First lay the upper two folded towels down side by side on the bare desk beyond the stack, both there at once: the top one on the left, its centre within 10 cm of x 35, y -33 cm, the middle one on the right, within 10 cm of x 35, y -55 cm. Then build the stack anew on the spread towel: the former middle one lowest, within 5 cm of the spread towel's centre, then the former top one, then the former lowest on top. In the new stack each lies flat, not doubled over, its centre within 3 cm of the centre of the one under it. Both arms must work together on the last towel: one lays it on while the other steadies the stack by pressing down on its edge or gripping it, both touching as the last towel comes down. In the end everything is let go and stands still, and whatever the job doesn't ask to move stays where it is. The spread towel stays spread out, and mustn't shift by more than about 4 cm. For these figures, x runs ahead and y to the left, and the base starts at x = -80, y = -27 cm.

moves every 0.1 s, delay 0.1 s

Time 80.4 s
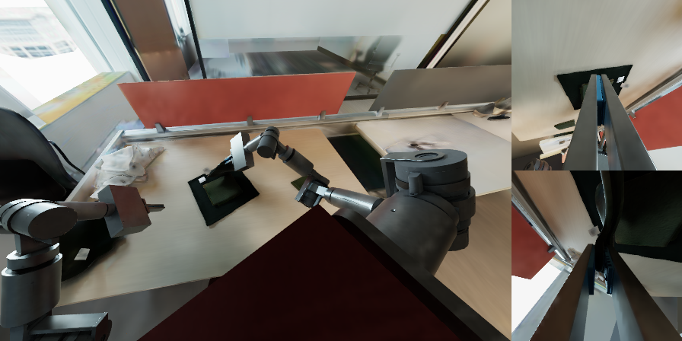C550 R464629370437573525519546413009e559610327 L409631313520587545443473577000e399605230 E466550

R498505487501499496492 L509504506
R497505487501499496492 L510504506500500499500
R497504488500499496492 L509504506500500498500e496498500
R498504489500499496492 L508504506e493498499
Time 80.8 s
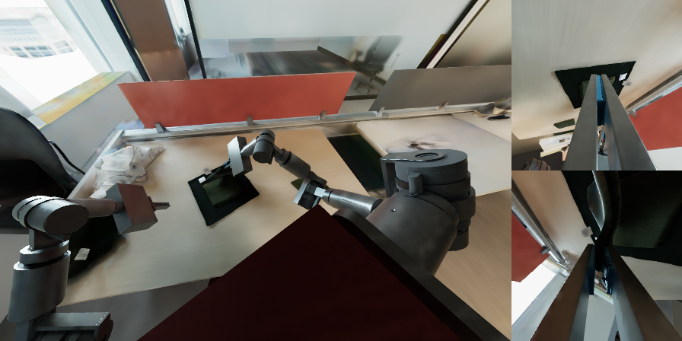C550 R463631364441577525523545414009e556610326 L414633315522587545442474577000e400605230 E466550

R498505490501499496492 L508505505
R498507489501499496492 L509505506500500499500
R497508489500499495492 L510505507
R497508489500499495492 L510506506500500498500e496498500
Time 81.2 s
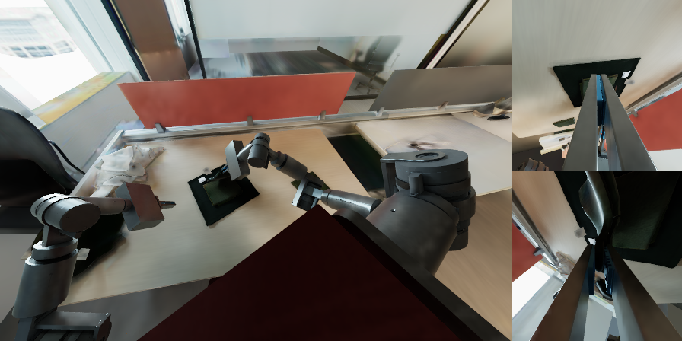C550 R462634359446581524527544415009e553609324 L417635318523586545442475577000e399604231 E466550

R497507489501499496492 L510506506e494498500
R497508489501499496492 L509506506500501499500
R497508489500499495492 L509505506
R498506491500499496492 L508504505
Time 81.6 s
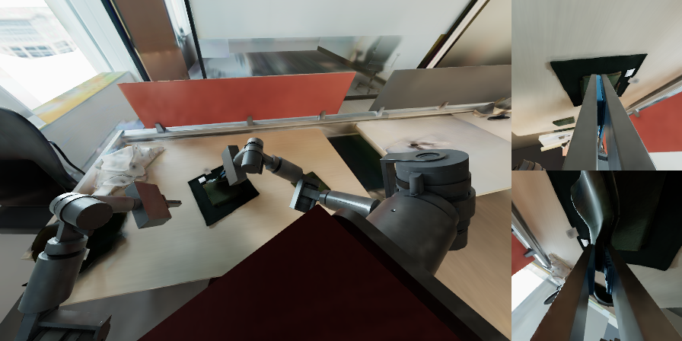C550 R461637354451584524532543415009e549609323 L421637320525586545442476578000e399604231 E466550

R498506492501499497492 L508505505500500499500
R498509491501500495492 L509507506e495497501
R498510491500500495492 L510507507500500498500e494496501
R498510491500499495492 L509507506
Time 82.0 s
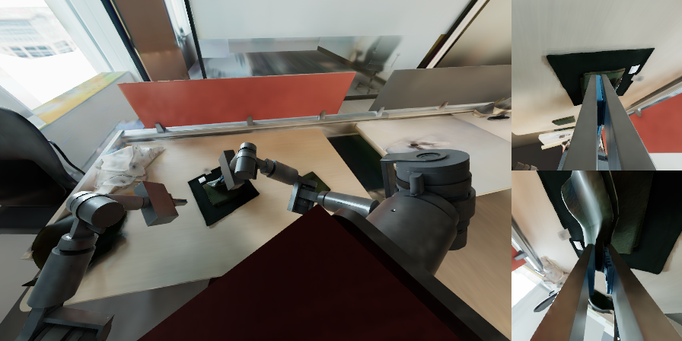C550 R460641351457587525535541416009e546608322 L425640323526585545441478578000e400603232 E466550

R498510491500499495492 L509506507
R497509491500499495492 L510507507500501499500
R497509491501499495492 L510507507500501498500
R498506494 L507504504e495497501
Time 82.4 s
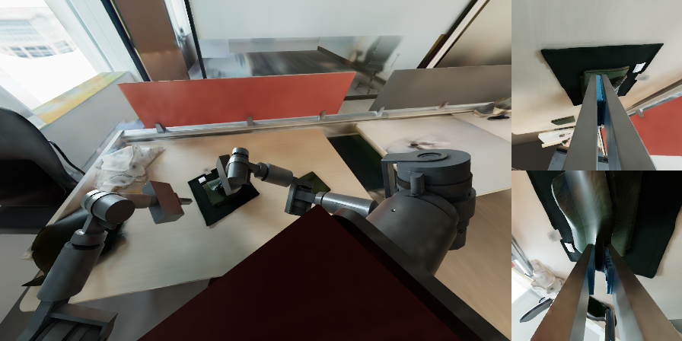C550 R459645347463590525539539417009e543607321 L429643326528585544441479578000e401602233 E466550

R499508495500500497492e499496504 L507505504e494496501
R499511495500500496492e497494505 L509508506500500499500
R499511494501499495492 L509508506
R499511494501500495492 L509507506500500499500
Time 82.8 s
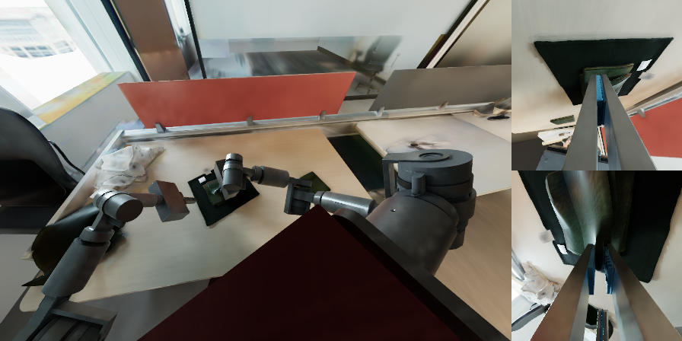C550 R459649345469592525542537417009e540606320 L433646328530585544441480578000e401601234 E466550

R498511494500500496492 L510507506
R499512494500500496492 L510508506500500498500e498496503
R499511494501500495492 L510508506e497495503
R499509494501499496492e494493503 L508507505
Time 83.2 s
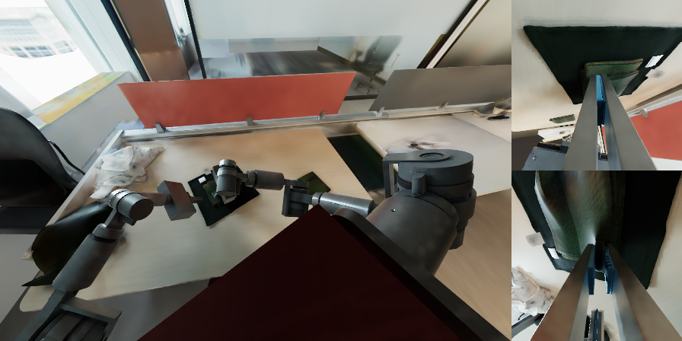C550 R459654342476594526544534417009e537605319 L437650331532584544441481578000e403601236 E466550

R499510496500499497492e497494505 L507507505500501499500
R501512498499500496492 L509508506
R501512497498500496492 L509509506500500499500
R499512496498500497492 L509508506e500496504
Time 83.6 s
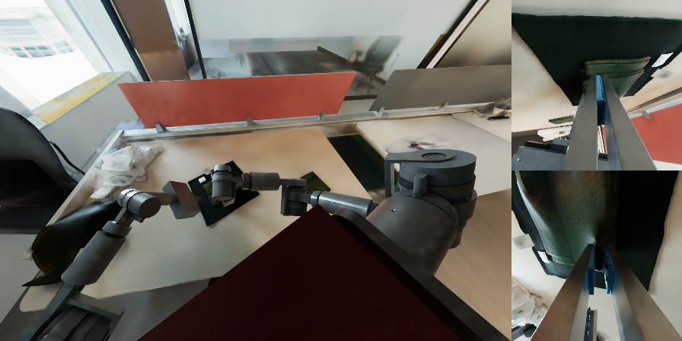C550 R459659341481595525546531417009e535603319 L441653333533584544441482579000e404600237 E466550

R500513496499500497492 L509508506500500498500e499495504
R500512496499500496492 L509508506
R500512497499500496492e494494501 L509508506
R500512497499499497492e495494502 L509508506500500499500
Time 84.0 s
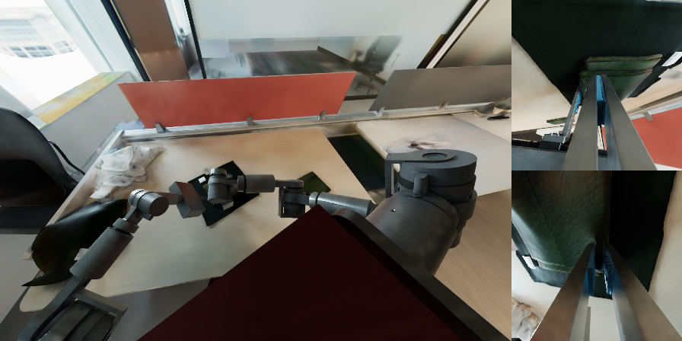C550 R458665339486596523548527416009e533602317 L445657336535583544440483579000e406598239 E466550

R500507498 L506505503
R500502499500500500526 L502501501
R500500500500500500526 Le495497501
R500500501500500500510 Le495498500
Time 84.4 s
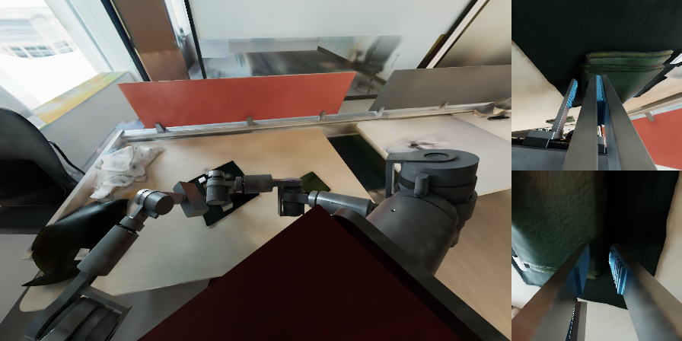C550 R458666339487597522548526416034e532601318 L447658337535583544441483579000e407598240 E466550

hold
hold
hold
R500494500
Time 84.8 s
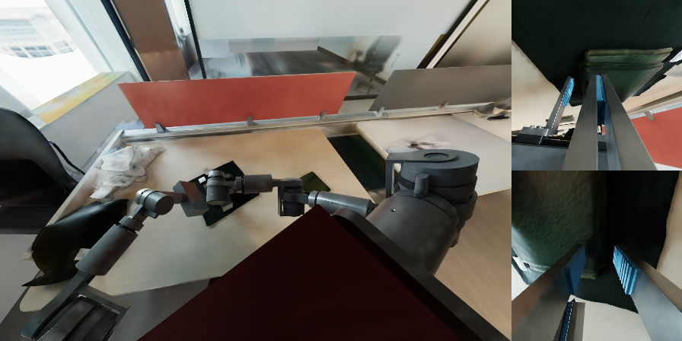C550 R458666339487597522548526416034e532600318 L446657337535582544440483578000e407597240 E466550

R500488500
R500486500
R500488500
R504490500499500499500
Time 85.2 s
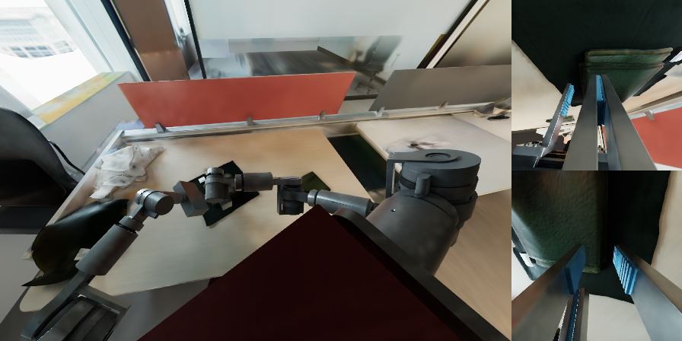C550 R458661339487597523549526417034e531599319 L446658337535583544441483579000e407597240 E466550

R507490500498499498500e502493510
R508490501497498498500e503493511
R509489502497498499500
R509489501498498499500
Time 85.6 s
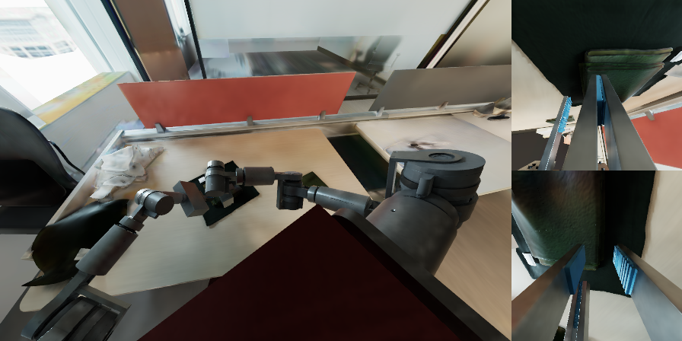C550 R462657338488598518551522417034e532597322 L446658337535583544441483579000e407597240 E466550

R509490500498498498500
R509490500497499498500
R508490501498499499500
R505493501
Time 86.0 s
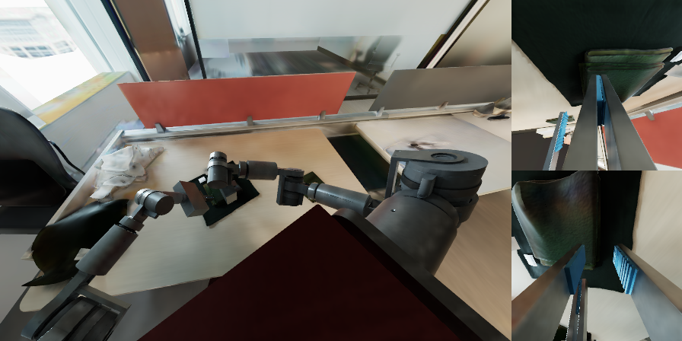C550 R465652338490598515553518417034e533596325 L446658337535583544441483579000e407597240 E466550

R504494500499499499500
R506493500
R506493501
R505493501
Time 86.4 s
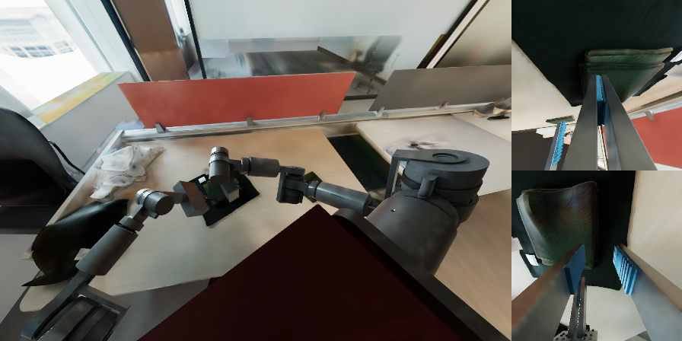C550 R468649339491599514555516418034e534595326 L446658337535583544441483579000e407597240 E466550

R505494500
R504495500499500500500
R504495501
R504495501
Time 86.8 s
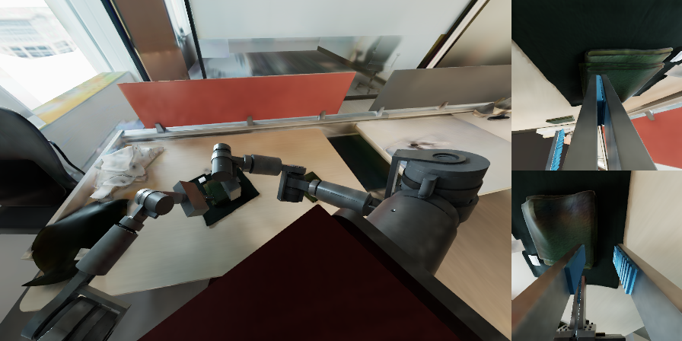C550 R470647339491599513555516418034e535595327 L446658337535583544441483579000e407597240 E466550

R503496500e498503497
R503497500500499499500e498503496
R503497500
R502497500
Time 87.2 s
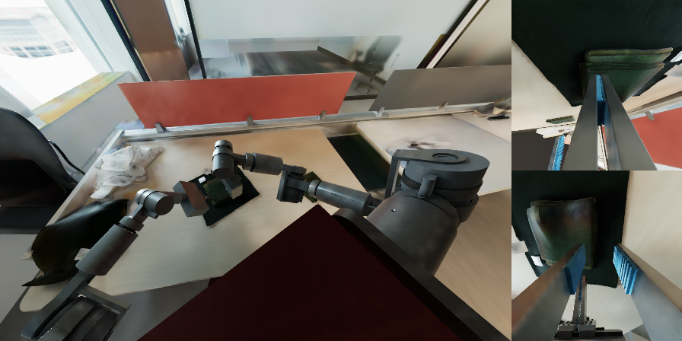C550 R471645339492599513555515418034e535595327 L446658337535583544441483579000e407597240 E466550

R502497500
R502497500
R502497500499500500500
R503497500
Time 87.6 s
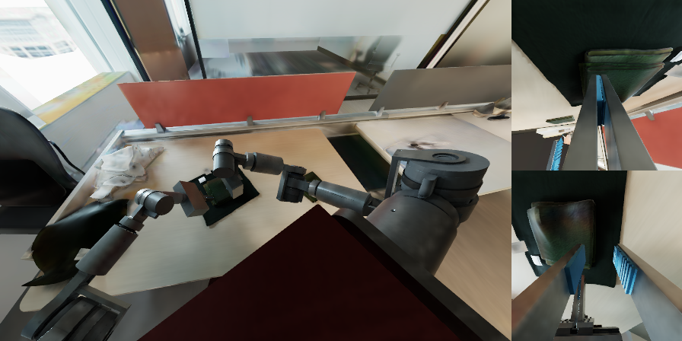C550 R472644339492599512555514418034e535595327 L446658337535583544441483579000e407597240 E466550

R503497501
R502497501
R502497500
R503497500
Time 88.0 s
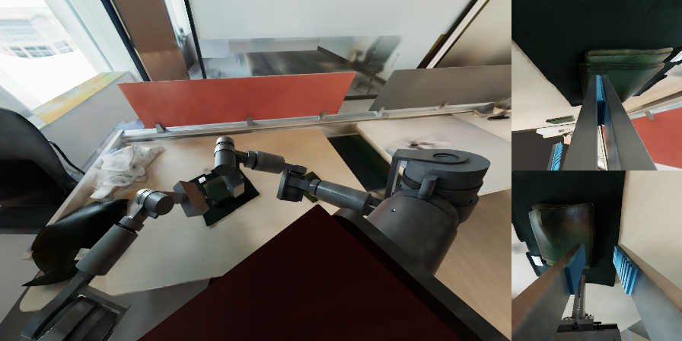C550 R473642339492599512556514418034e536595328 L446658337535583544441483579000e407597240 E466550

Re498502496
Re497502496
hold
hold
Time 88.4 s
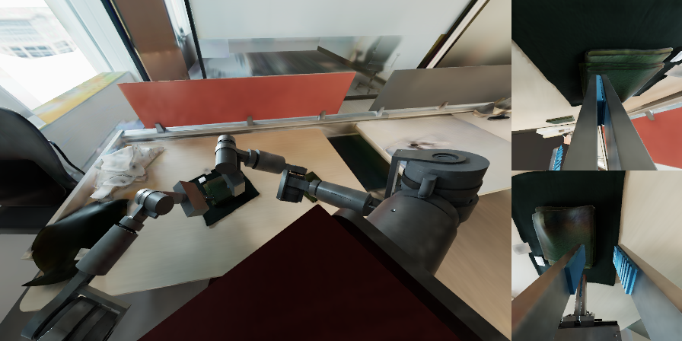C550 R473642339491599512555515418034e536596328 L446658337535583544441483579000e407597240 E466550

hold
R502500500e502500502
R510499501499500500500e509502506
R521499503498501501500e520506510
R531498503498501502500e529508514
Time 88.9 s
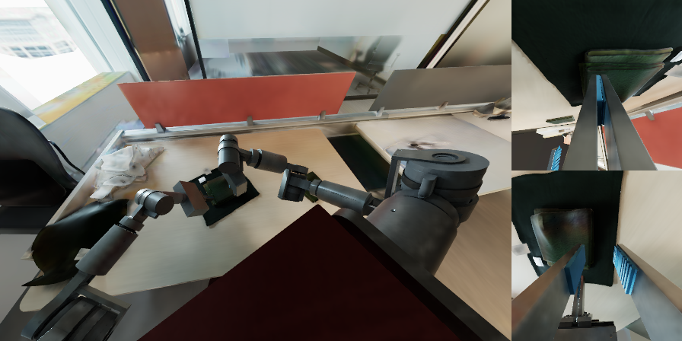C550 R478641340491599511555514418034e541597330 L446658337535583544441483579000e407597240 E466550

R540497503498501501500e537508515
R547497502e541508514
R552497500e545507513
R553497499e546505511
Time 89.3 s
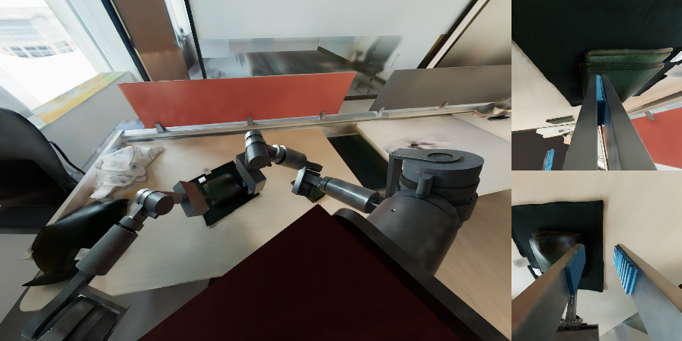C550 R497639340490599509554513417034e556599335 L447658337535583544441483579000e407597240 E466550

R552497498502499499500e543503508
R546498496503499498500e537501505
R535498496e528500503
R521499498e516500501
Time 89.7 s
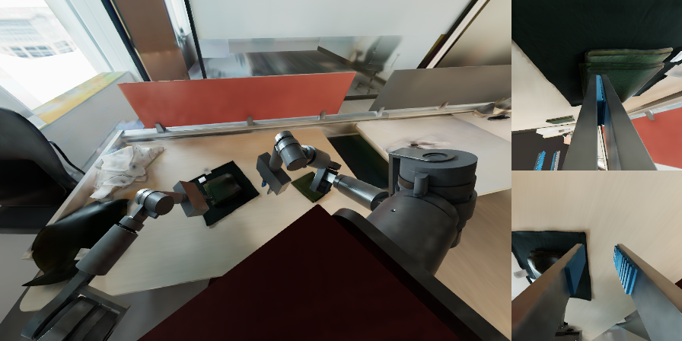C550 R516638338491599511555514418034e571600338 L447658337535583544441483579000e407597240 E466550

R508500500e506500501
hold
hold
hold
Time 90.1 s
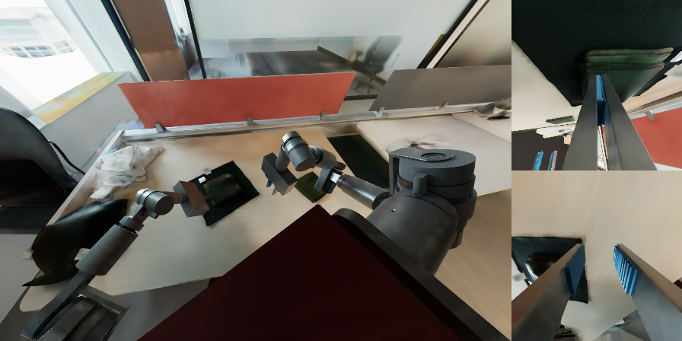C550 R519638338492599511555514418034e575601337 L447658337535583544441483579000e407597240 E466550

hold
R501502499e501501499
R503507497498500501500e507506495
R507513495495500503500e516513489
R511518493493500504500e525517483
R516523493492501505500e532519478
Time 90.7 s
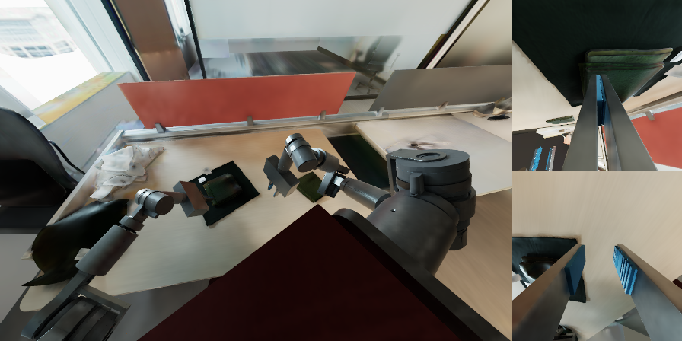C550 R522645336487599503555510417034e584606331 L446658337535583544441483579000e407597240 E466550

R523526494492502505500e539519472
R530527497494503504500e544516467
R537526500496503504500e547511464
R545525503498503502500e550505461
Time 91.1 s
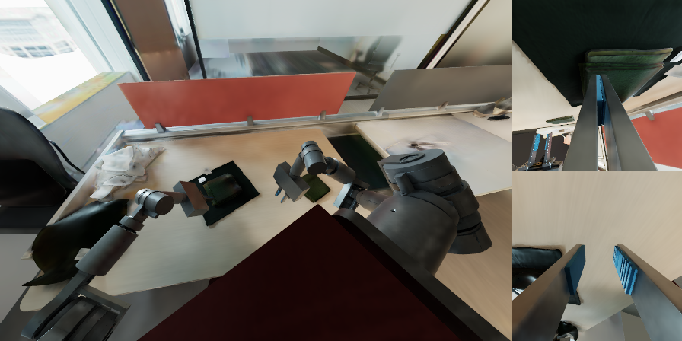C550 R536656335480598496552507415034e602611318 L447658337535583544441483579000e407597240 E466550

R552524506500504500500e550498461
R557520508503502499500e549491461
R561515510505501497500e545485464
R562511511505500495500e540481468
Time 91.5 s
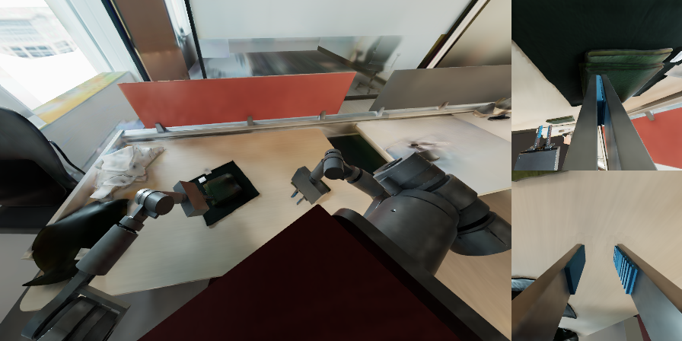C550 R558663339481598501550510414034e620608304 L447658337535583544441483579000e407597240 E466550

R559506511506499493500e534479474
R553501510506498493500e528478479
R542499509505497494500e522481484
R532498507504498495500e515485489
